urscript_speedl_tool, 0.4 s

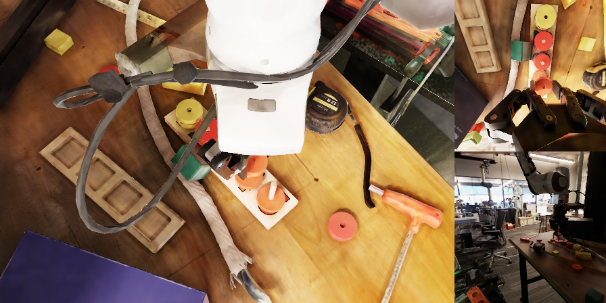R 32 467 230, 1 100 -1, 74 0 68, 36. Camera 537, 1 89 45, 100 -1 0

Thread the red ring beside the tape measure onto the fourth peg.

speedl(in_tool([0.000, 0.001, 0.002, 0.00, 0.00, 0.00]), a=5)
rq_move(255)
